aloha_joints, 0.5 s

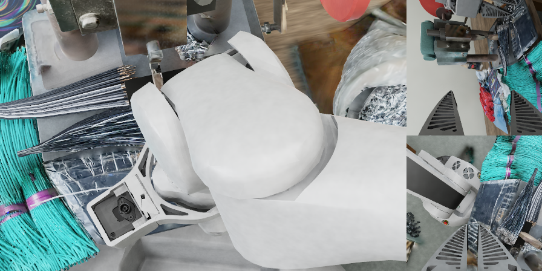R joints 16 -18 -118 -103 27 -39 53, 460 11 73, 6 3 -100, 80 60 7, 21. L joints 152 -16 -15 -163 81 -20 -25, 368 265 226, 94 0 -35, -35 1 -94, 119. Camera 301 -3 803, 30 2 -95, 10 -99 1
[2.652, -0.287, -0.265, -2.850, 1.405, -0.349, -0.440, 0.99, 0.282, -0.317, -2.058, -1.796, 0.469, -0.687, 0.919, 0.17]

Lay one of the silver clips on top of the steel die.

[2.652, -0.287, -0.265, -2.850, 1.405, -0.349, -0.440, 0.99, 0.196, -0.234, -2.105, -1.565, 0.390, -0.436, 0.991, 0.18]
